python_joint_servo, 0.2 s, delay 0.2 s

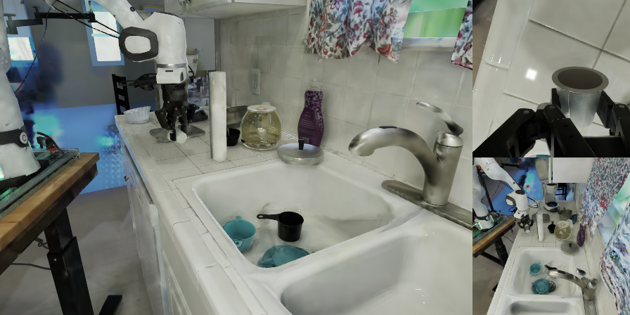R joints 24 9 -21 -135 7 144 42, 513 30 91, 1 2 -100, 69 73 2, 39. Camera 675 -878 367, 2 93 -36, 100 -2 0
arm.servo_j([0.415, 0.161, -0.359, -2.355, 0.129, 2.518, 0.736])
arm.gripper.move(0.039)

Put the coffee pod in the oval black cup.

arm.servo_j([0.436, 0.153, -0.382, -2.340, 0.095, 2.482, 0.780])
arm.gripper.move(0.000)
